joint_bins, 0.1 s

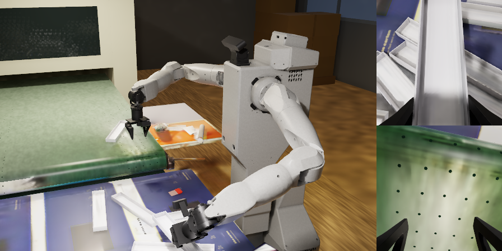R joints -86 -59 91 107 -2 -35 83, 538 -222 187, -2 5 -100, 97 23 -1, 71. L joints 37 72 -39 -62 29 -8 88, 563 596 135, 13 -65 -74, -98 -20 1, 55. Torso joints -450. Base. Camera 885 1661 936, -29 -89 -34, -95 31 0

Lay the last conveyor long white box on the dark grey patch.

128 124 128 126 128 127 128 205 128 128 128 128 128 128 128 142 128 128 128 128
